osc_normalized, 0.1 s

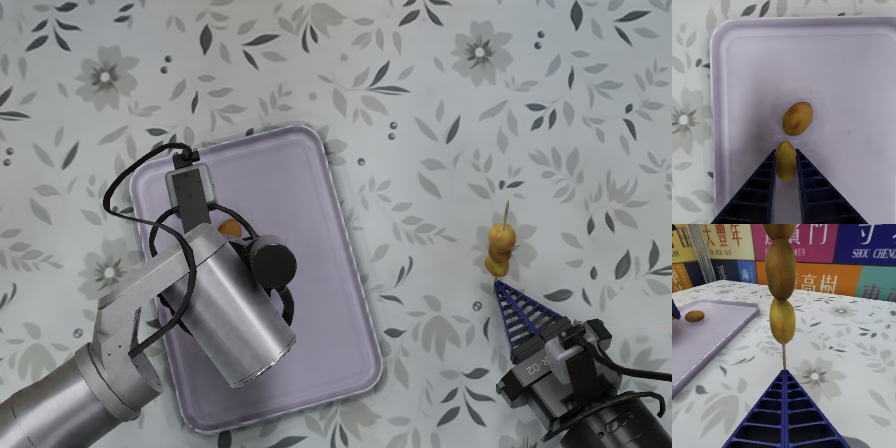R 349 -149 54, 85 49 -19, 50 -87 0, 2. L 388 139 38, 36 9 -93, 24 -97 0, 20. Camera 134 28 1151, 26 -1 -97, -3 -100 0

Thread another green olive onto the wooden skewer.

[0.000, 0.000, 0.000, 0.000, 0.000, 0.000, 1.00, 0.024, -0.065, 0.075, -0.055, -0.068, -0.056, 0.72]
